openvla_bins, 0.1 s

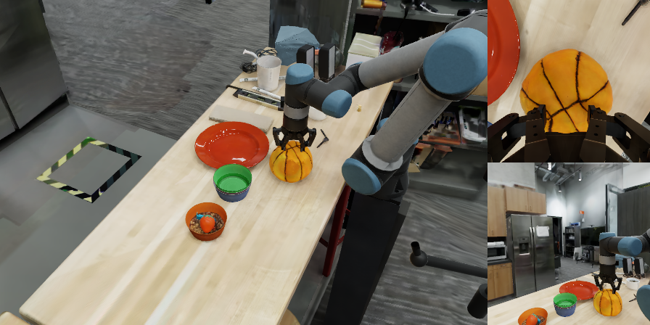R 157 -38 1452, 1 73 68, 100 3 -4, 45. Camera 1051, 0 -73 -68

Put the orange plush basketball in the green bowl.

128 126 127 128 128 128 14
